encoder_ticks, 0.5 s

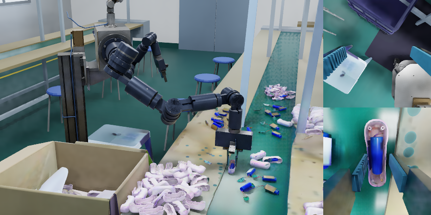R joints 146 -62 56 47 43 -93 -57, 539 -611 28, 0 0 -100, -87 50 0, 30. L joints -107 -76 116 -134 -16 129 -36, 463 435 153, 28 2 -96, 1 -100 -2, 91. Torso joints 567. Base. Camera -110 -2015 852, 21 92 -34, 98 -22 0
3707,1340,2682,2587,2539,987,1399,30,825,1184,3363,520,1867,3514,1639,91,567,0,0,2048

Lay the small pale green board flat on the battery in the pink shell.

3725,1352,2687,2621,2543,943,1410,33,825,1184,3363,520,1867,3514,1639,91,567,0,0,2048
